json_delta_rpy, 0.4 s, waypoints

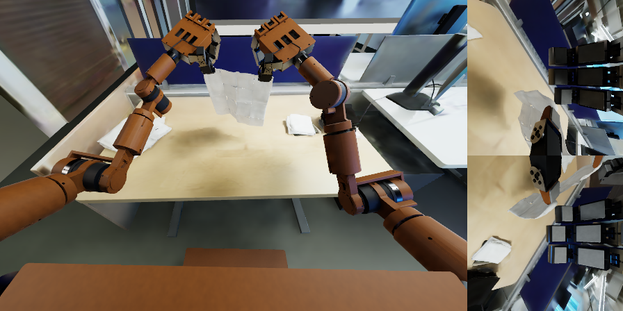R 754 -104 398, 34 -5 -94, -88 32 -34, 8, tips -135 -60 124, -120 -79 110, -85 -96 110, -65 -123 100. L 818 110 400, 35 -4 -94, 92 21 33, 8, tips -134 69 120, -116 86 109, -83 103 107, -59 126 100. Base. Head 0 49. Camera 88 0 645, 67 2 -74, 2 -100 -1

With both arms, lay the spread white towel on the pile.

{"right": {"position": {"x": 0.1, "y": -0.2, "z": -0.1}, "rotation": {"roll": 0.1, "pitch": 0.2, "yaw": 0.3}, "grip": 0.06, "thumb": {"thumb_x": -0.2, "thumb_y": -0.4, "thumb_z": -0.6}, "index": {"index_x": -1.1, "index_y": -0.9, "index_z": 0.1}, "middle": {"middle_x": -0.7, "middle_y": -0.7, "middle_z": 0.3}, "ring": {"ring_x": -0.7, "ring_y": -0.7, "ring_z": 0.4}}, "left": {"position": {"x": -0.4, "y": -0.9, "z": 0.2}, "rotation": {"roll": 0.3, "pitch": 0.7, "yaw": 0.2}, "grip": 0.06, "thumb": {"thumb_x": -0.2, "thumb_y": 0.0, "thumb_z": 0.0}, "index": {"index_x": -0.3, "index_y": 0.3, "index_z": 0.0}, "middle": {"middle_x": -0.1, "middle_y": -0.1, "middle_z": -1.1}, "ring": {"ring_x": -0.3, "ring_y": 0.3, "ring_z": 0.1}}, "base": {"forward": 7.3, "left": 6.5, "turn_left": 0.9}, "head": {"pan": 0.0, "tilt": -0.1}}
